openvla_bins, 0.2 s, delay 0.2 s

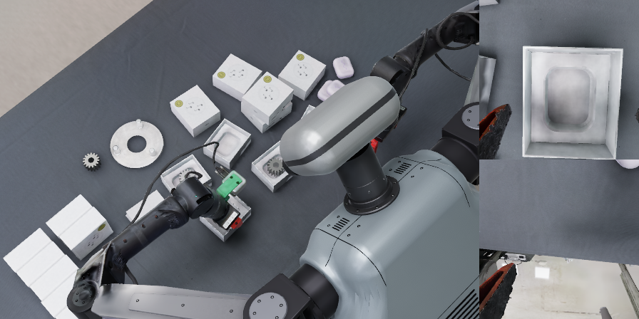R 344 -48 1434, 12 55 83, 63 -69 36, 92. L -39 121 1407, 24 19 95, 74 60 -30, 92. Camera 1390, 0 -43 -90

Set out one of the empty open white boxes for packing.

128 128 128 128 128 128 255 129 129 129 128 128 128 255
